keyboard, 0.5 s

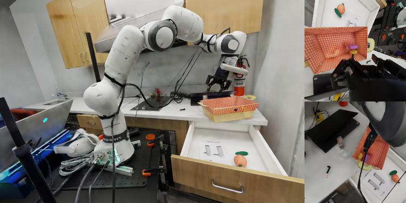R 365 213 771, -37 93 7, -93 -37 4, 71. Camera 573, -4 27 96, 99 13 0

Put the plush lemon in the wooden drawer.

> a1 f1 w5 q1
